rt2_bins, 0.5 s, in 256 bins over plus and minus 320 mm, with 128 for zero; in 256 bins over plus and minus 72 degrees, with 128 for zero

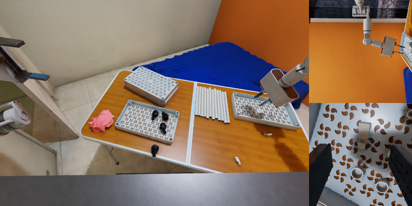R 547 -601 88, 25 -9 -96, -96 -15 -24, 46. L 376 326 462, -22 -98 -1, 0 1 -100, 94. Base. Camera 61 0 668, 63 -1 -77, -1 -100 0

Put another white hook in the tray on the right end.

0 121 128 130 130 130 126 131 128 128 128 128 128 128 0 128 128 128
